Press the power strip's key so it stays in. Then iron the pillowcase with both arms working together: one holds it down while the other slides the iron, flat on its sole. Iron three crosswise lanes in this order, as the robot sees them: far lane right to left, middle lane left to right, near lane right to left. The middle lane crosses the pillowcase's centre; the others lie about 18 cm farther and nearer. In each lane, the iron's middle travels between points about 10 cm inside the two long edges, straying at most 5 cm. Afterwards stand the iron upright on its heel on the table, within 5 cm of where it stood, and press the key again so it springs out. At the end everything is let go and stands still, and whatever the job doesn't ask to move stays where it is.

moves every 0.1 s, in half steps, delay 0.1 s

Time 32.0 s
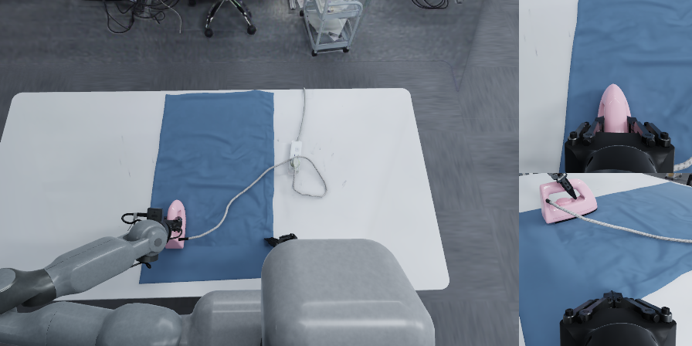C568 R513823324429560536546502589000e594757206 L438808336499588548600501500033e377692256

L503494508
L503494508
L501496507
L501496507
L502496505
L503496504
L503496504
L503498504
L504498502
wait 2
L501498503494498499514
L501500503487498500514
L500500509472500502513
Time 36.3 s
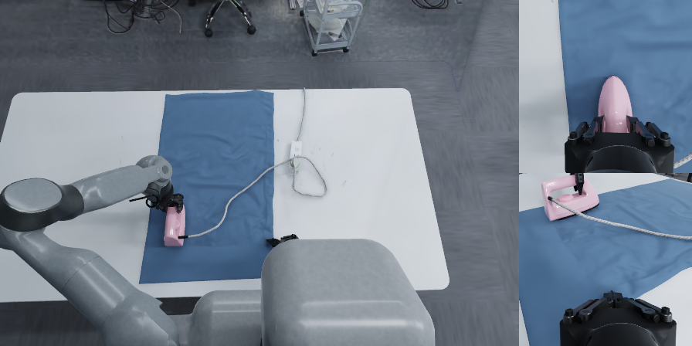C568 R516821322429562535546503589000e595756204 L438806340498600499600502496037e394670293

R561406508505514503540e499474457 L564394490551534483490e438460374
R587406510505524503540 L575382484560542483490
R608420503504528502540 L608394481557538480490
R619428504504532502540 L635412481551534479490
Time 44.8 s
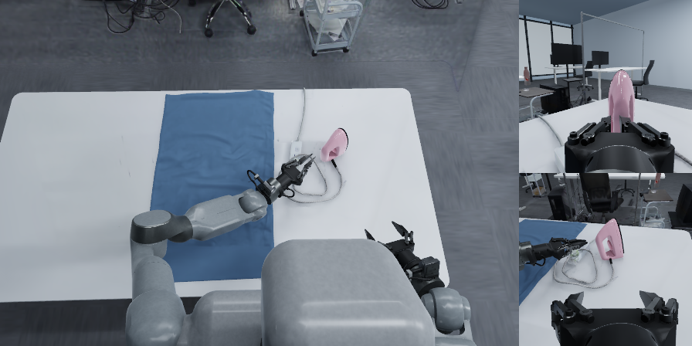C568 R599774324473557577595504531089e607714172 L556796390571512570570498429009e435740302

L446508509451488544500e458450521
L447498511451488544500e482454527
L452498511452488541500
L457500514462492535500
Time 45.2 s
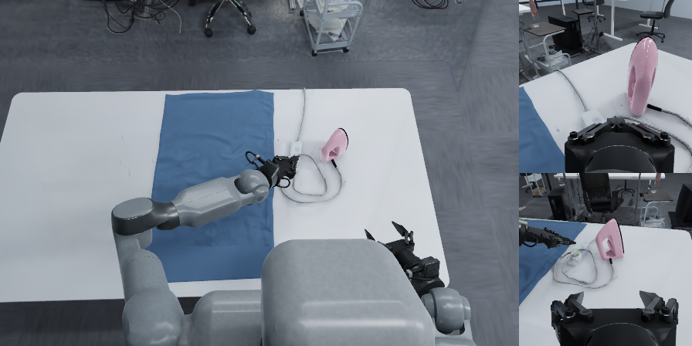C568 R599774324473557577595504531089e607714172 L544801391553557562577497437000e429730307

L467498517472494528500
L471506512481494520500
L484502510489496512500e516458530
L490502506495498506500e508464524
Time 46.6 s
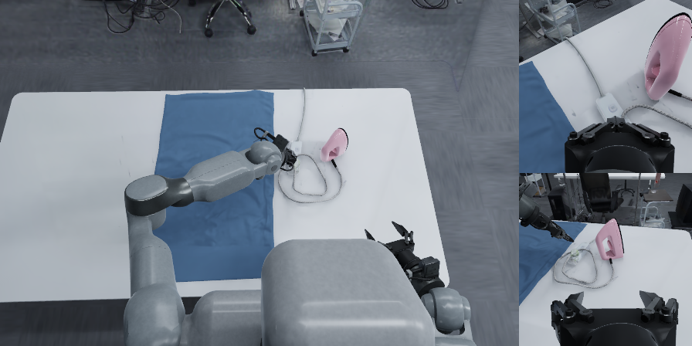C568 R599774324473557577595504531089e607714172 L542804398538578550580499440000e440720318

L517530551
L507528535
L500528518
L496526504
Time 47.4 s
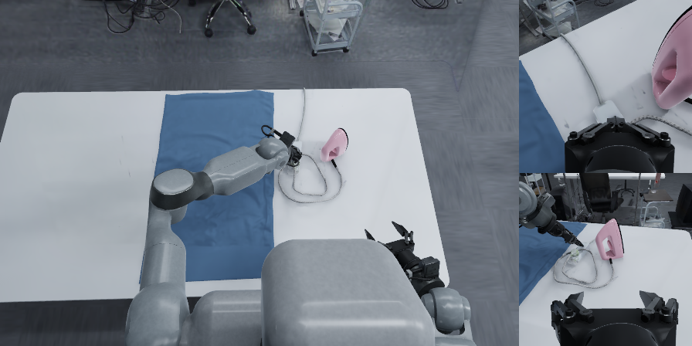C568 R599774324473557577595504531089e607714172 L546814405537578550581500441000e452719321

L499506502
L498506499
L496504498
L496504498
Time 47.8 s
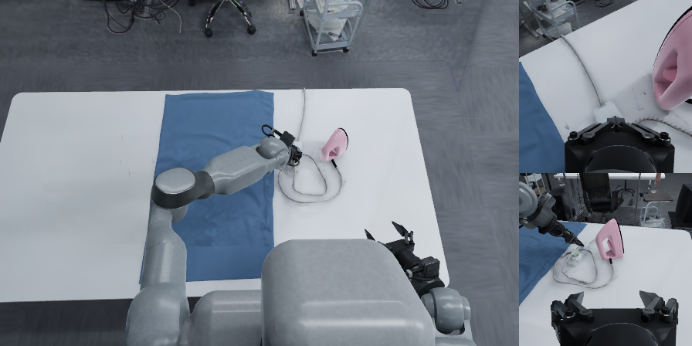C568 R599774324473557577595504531089e607714172 L547814406537578551581500441000e453718322

L497504496
L497504496
L499504497
L498504499
L499504497
L498504499
L499504497
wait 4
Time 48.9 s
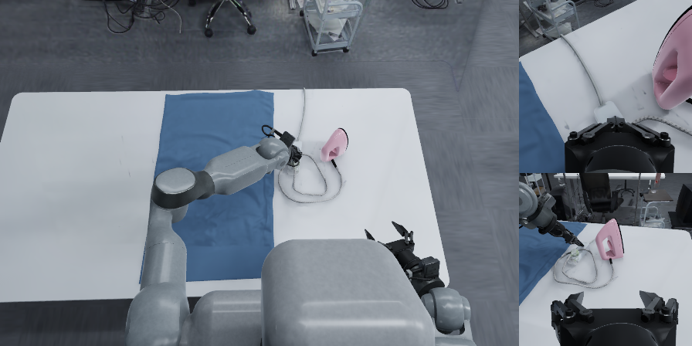C568 R599774324473557577595504531089e607714172 L547814406537578551581500441000e453718322

L498490499
L498478499
L492448489500500500540
L489420486501500498540
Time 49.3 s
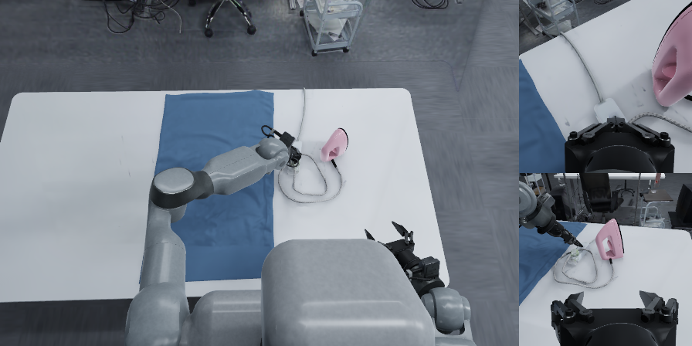C568 R599774324473557577595504531089e607714172 L545813404536579550581500441003e450717322

L484398474504500496540
L480394461504500496540
L483410458502502496540e436444499
L492420467503504495539e453440503
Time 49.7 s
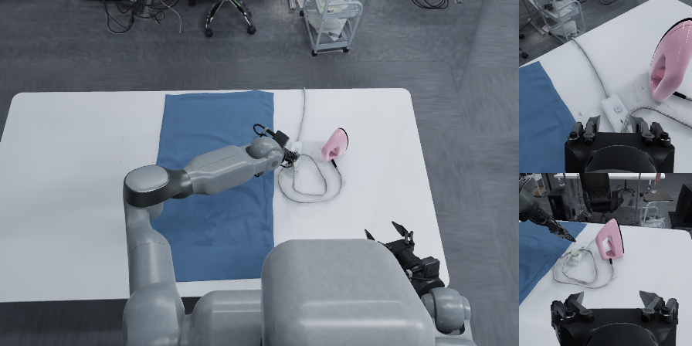C568 R599774324473557577595504531089e607714172 L538799397535579550582500442058e438711321

L493442483504504497523
L494460490503500499510
L504474497
L507480504e499476506
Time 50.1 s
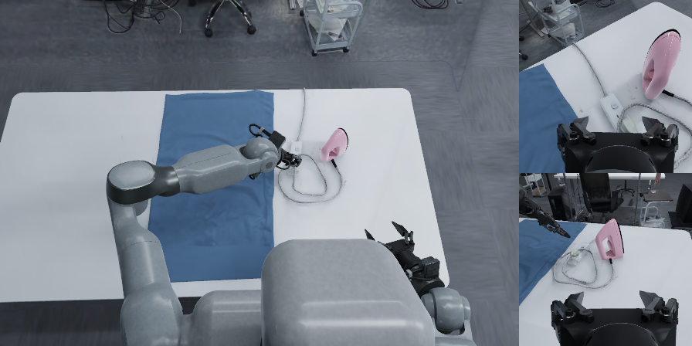C568 R599774324473557577595504531089e607714172 L536791392536579550581500441089e432704321

L504482509e501476507
L505482507
L509484505
L508484506
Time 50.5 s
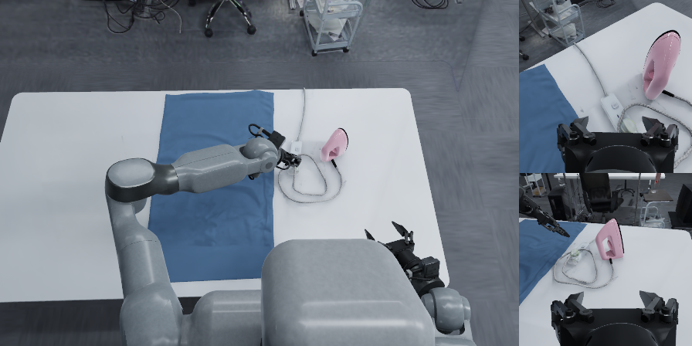C568 R599774324473557577595504531089e607714172 L536791392536579550581500442089e432702322

L505486507
L504490504
L504496502
hold
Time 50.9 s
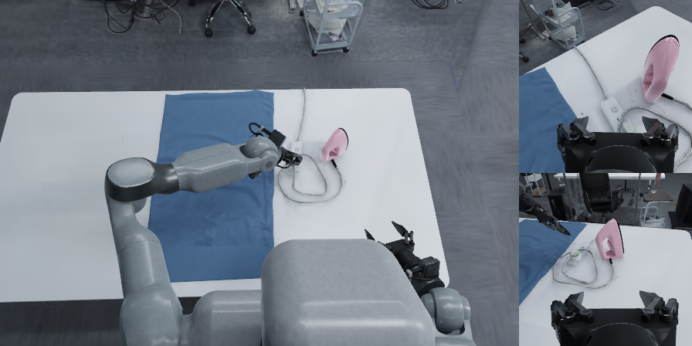C568 R599774324473557577595504531089e607714172 L536789393536578551581500441089e432701322

hold
hold
hold
hold
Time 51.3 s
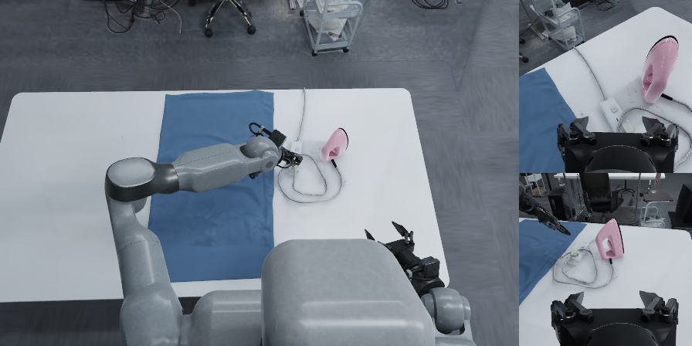C568 R599774324473557577595504531089e607714172 L537789393537578551581500441089e432701322

hold
hold
hold
hold
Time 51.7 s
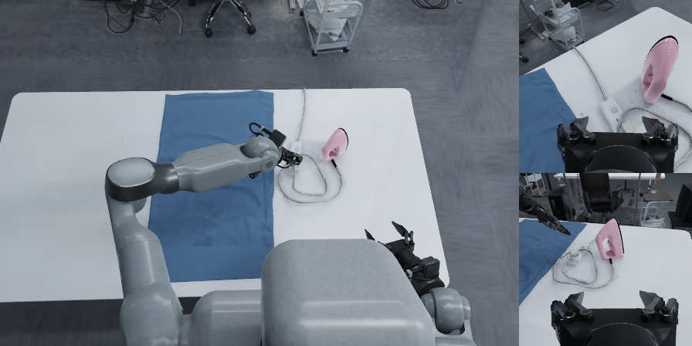C568 R599774324473557577595504531089e607714172 L537789393537578551581500441089e432701322

hold
hold
hold
hold
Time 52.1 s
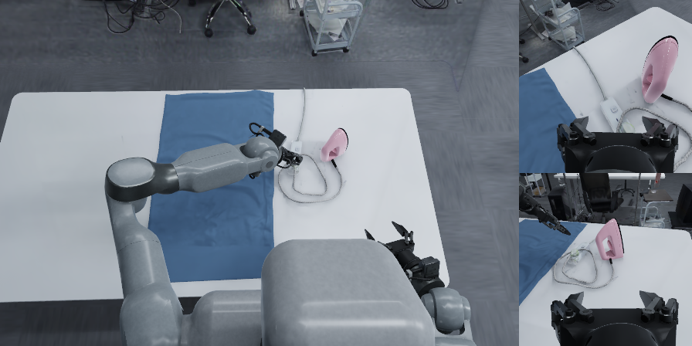C568 R599774324473557577595504531089e607714172 L537789393537578551581500441089e432701322

done
